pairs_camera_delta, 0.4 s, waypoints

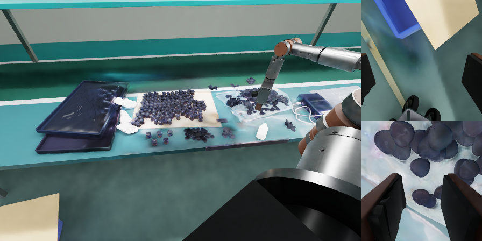R 395 -73 869, -1 73 69, 51 -59 63, 27. L -661 414 456, -16 58 80, 24 -76 60, 72. Base. Head -35 43. Camera 582, 0 -73 -68

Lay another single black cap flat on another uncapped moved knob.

R: position x=+0 y=+19 z=+15 grip=+1 | L: position x=+0 y=+0 z=+0 | head pan=+0.1 tilt=+0.0
